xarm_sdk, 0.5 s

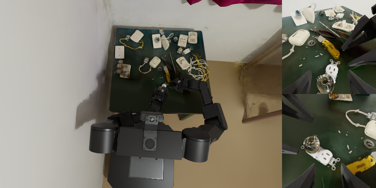R 424 -161 83, 20 79 -58, 98 -13 15, 38. L 385 -101 101, 88 -30 -37, -34 -94 -5, 57. Camera -12 46 1195, 30 1 -96, 7 -100 1
right.set_servo_cartesian([423.9, -160.9, 82.7, 165.5, -53.4, 94.1])
right.set_gripper_position(327)
left.set_servo_cartesian([384.5, -100.7, 100.9, -172.5, -68.0, -26.7])
left.set_gripper_position(483)

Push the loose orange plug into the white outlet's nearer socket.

right.set_servo_cartesian([419.0, -175.5, 90.6, 165.7, -53.2, 93.4])
right.set_gripper_position(339)
left.set_servo_cartesian([382.3, -101.6, 103.9, -175.9, -68.1, -23.2])
left.set_gripper_position(495)
